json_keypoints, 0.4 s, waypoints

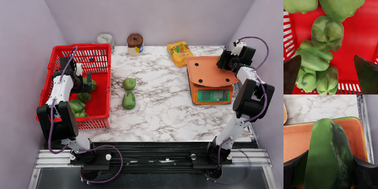R 517 -450 133, 84 0 -55, -6 -100 -8, 64. L 328 383 120, 39 7 -92, 11 -99 -3, 101. Camera -159 45 959, 49 0 -87, 0 -100 0
{"right": {"points": [416.4, -449.8, 198.8, 519.3, -408.2, 136.6, 514.6, -492.0, 129.8]}, "left": {"points": [281.3, 374.4, 230.2, 335.0, 323.4, 118.2, 321.3, 443.1, 122.0]}}

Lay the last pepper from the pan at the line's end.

{"right": {"points": [414.2, -449.4, 203.9, 513.9, -427.8, 137.1, 511.4, -470.7, 133.5]}, "left": {"points": [280.7, 375.0, 230.6, 334.8, 324.0, 118.9, 321.1, 443.6, 122.5]}}
